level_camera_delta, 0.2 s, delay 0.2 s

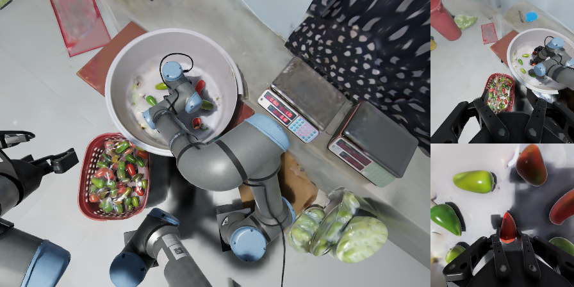R -103 985 392, -1 100 0, 97 1 23, 40. L -356 514 59, -12 87 47, 98 4 19, 87. Camera 987, 8 98 18, 100 -8 0

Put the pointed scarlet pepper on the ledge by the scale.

R501498499500500500460
